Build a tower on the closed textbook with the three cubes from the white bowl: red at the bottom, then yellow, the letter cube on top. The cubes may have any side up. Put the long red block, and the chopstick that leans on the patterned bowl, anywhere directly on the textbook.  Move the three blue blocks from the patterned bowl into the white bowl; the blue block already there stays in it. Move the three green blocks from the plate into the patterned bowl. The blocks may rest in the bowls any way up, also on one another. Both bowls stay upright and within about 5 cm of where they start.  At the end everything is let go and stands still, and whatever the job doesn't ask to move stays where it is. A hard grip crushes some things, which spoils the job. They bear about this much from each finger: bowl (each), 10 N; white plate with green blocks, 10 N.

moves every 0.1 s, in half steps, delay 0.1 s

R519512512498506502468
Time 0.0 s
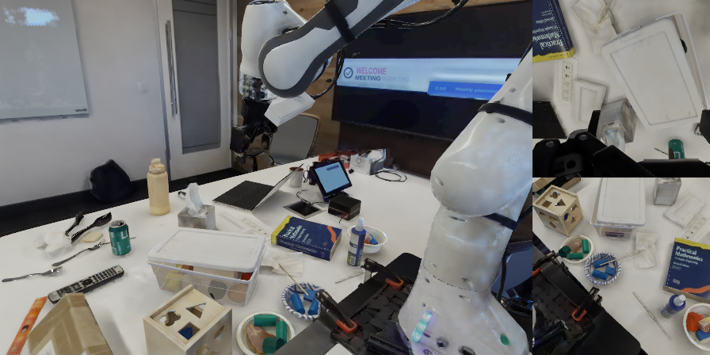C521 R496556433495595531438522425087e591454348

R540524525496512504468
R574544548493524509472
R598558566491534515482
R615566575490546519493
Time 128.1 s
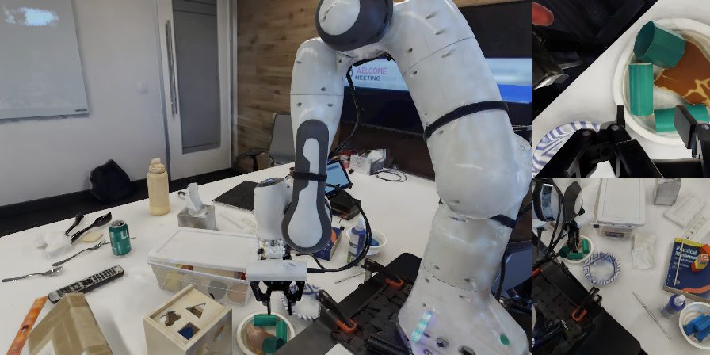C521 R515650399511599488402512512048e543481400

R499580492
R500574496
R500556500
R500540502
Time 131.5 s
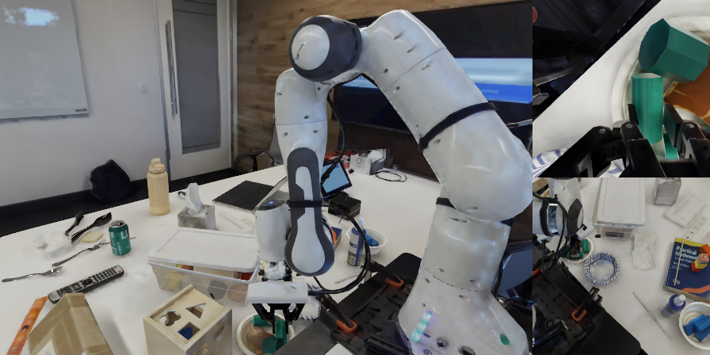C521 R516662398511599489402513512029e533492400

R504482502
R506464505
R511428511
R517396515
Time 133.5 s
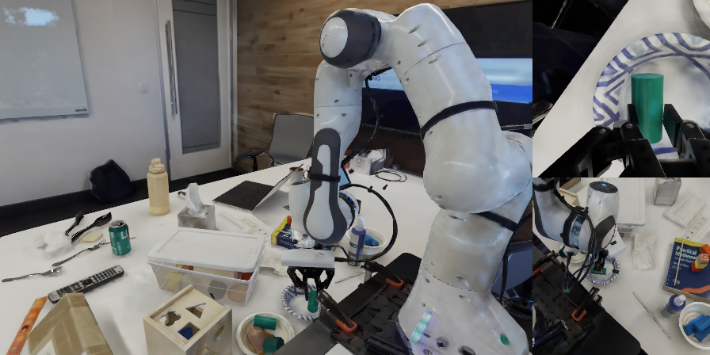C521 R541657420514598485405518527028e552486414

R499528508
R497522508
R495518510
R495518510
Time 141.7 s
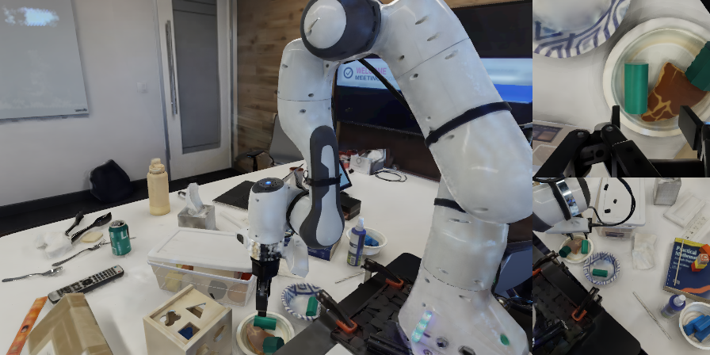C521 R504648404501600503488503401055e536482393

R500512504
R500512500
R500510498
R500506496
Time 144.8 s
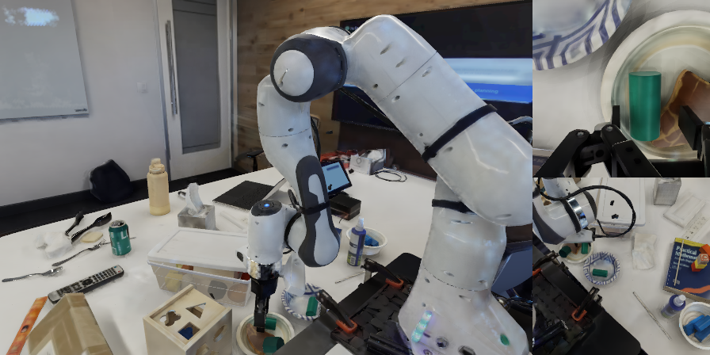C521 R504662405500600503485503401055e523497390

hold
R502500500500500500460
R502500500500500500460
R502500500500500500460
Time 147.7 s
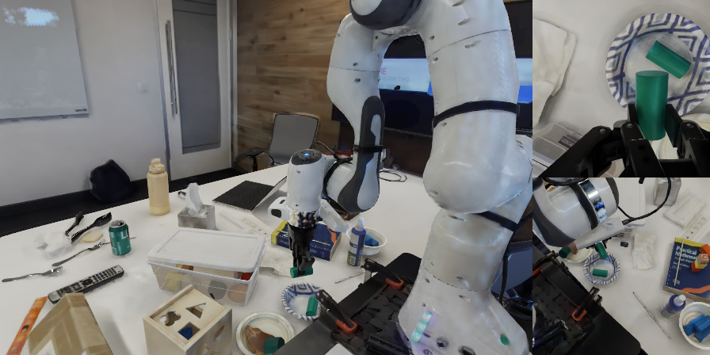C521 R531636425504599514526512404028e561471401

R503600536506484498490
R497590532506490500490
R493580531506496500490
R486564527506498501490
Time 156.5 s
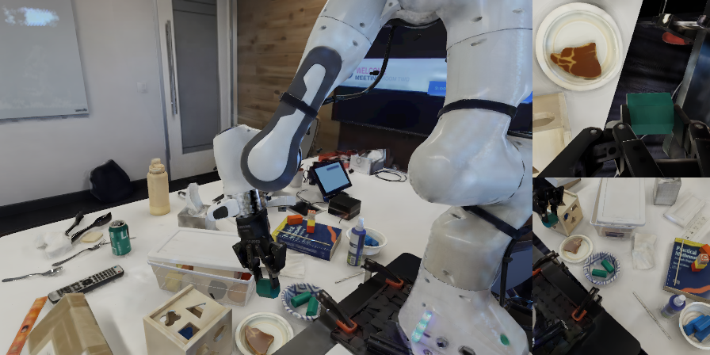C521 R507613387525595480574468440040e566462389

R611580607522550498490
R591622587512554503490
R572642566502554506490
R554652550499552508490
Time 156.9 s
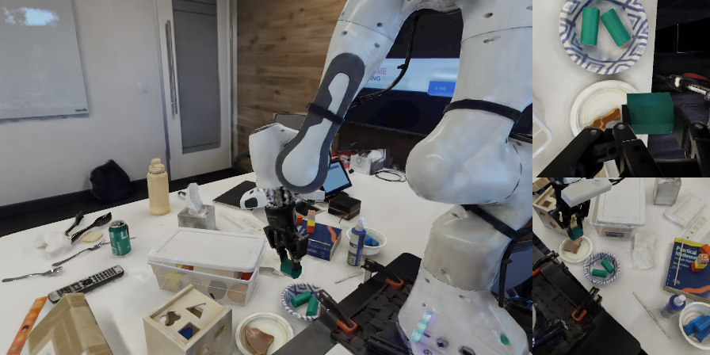C521 R523620407521597491557480420040e571461388

R539642537497542506490
R527628534498534502490
R515608531500524500490
R506594528502518500490
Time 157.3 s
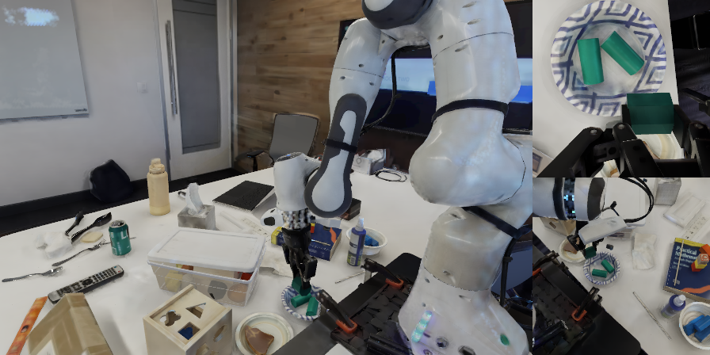C521 R531639414515598487539482410040e568473408

R502580522502512500490
R501570516500506498490
R501558510
R499550506
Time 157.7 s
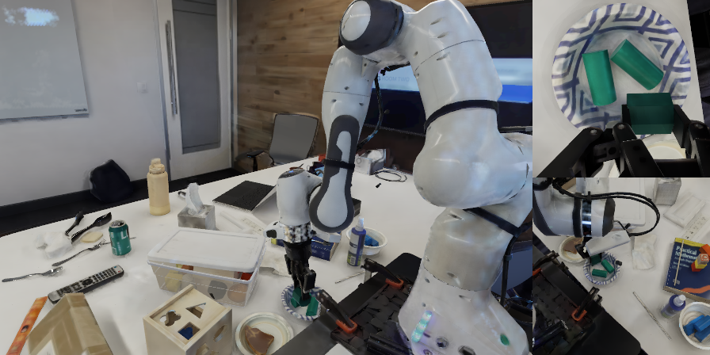C521 R532650417514598487534483408040e563482416

R500534500e471530510
R504522498e478518504
R504512498
R502506498
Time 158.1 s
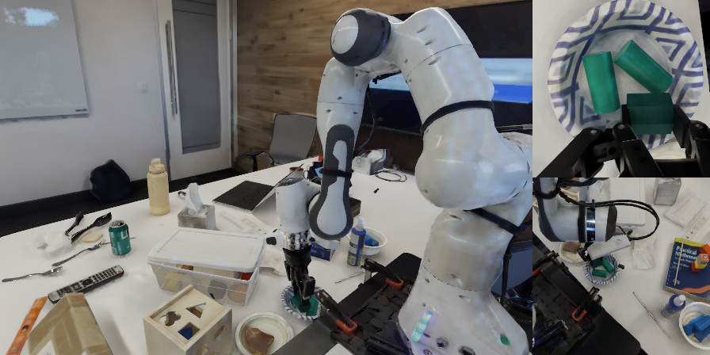C521 R532655417514598486534482408040e559486418

R502502500
hold
hold
hold
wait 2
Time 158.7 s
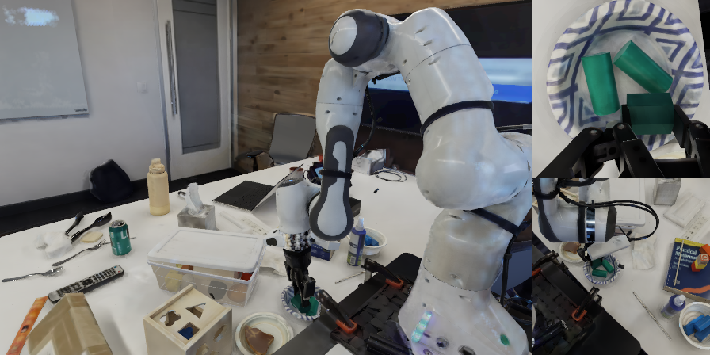C521 R533655417514598486534482408040e559487418

hold
hold
R500500500500500500514
R500498500500500500511
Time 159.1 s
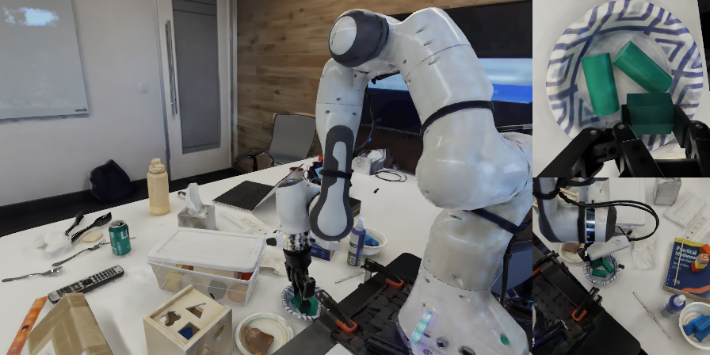C521 R533656417514598486534482407040e558487418

R498482502500500500511
R494466504
R493434507504500506500
R495404508509500509500
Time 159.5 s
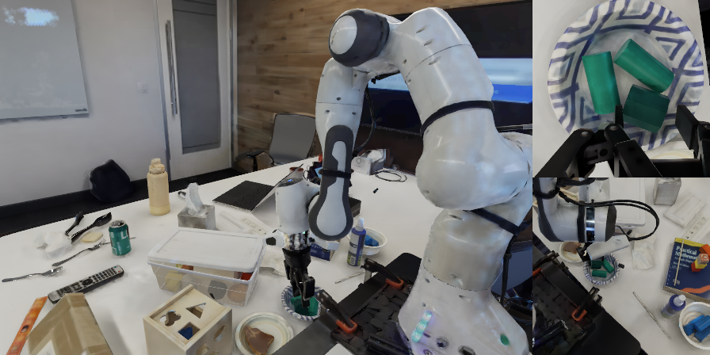C521 R531655417513598487533483407051e559485417

R505380508515498515537
R510368503522498520537
R516378497520498520533
R521394490517498515524
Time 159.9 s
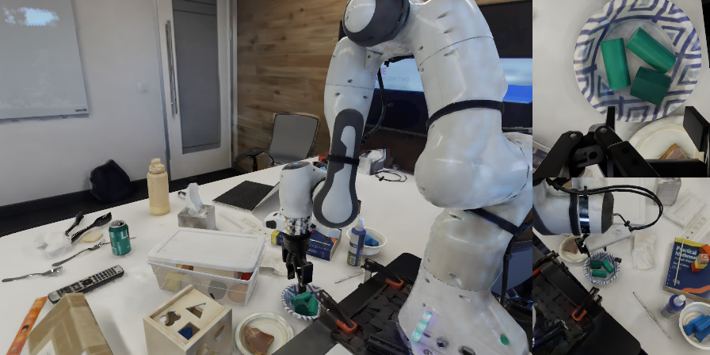C521 R528642420505600493534492406068e564476410

R521426488513498509514
R517452491508498503500
R515472491
R511484493
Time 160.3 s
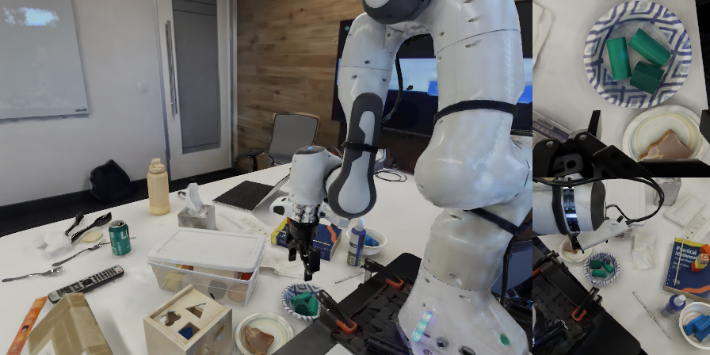C521 R529633419500600499534499406087e568468401

R509488493
R509490493
R508490495
R506490498
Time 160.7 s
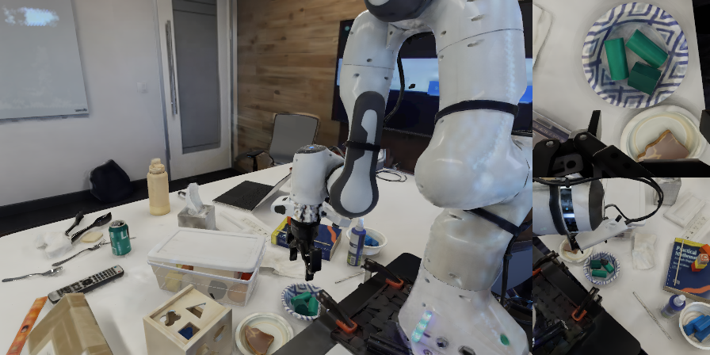C521 R530632419500600499535499406087e568467400

R504492500
R502496502
hold
hold
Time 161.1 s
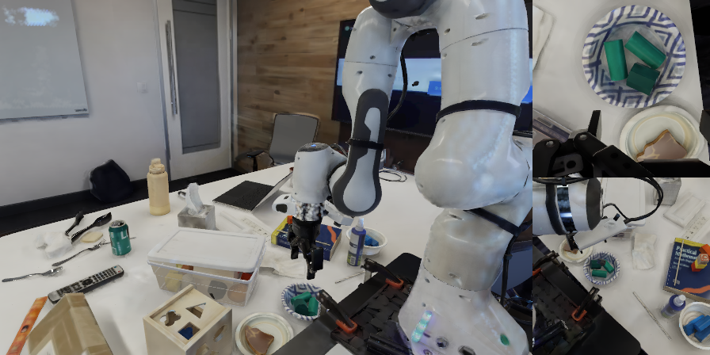C521 R531631418500600500535500406087e569466398

hold
hold
hold
hold
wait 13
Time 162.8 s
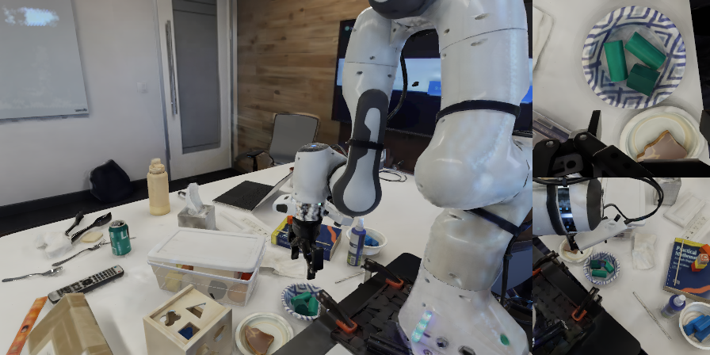C521 R531631419500600500535500406087e569466399

done
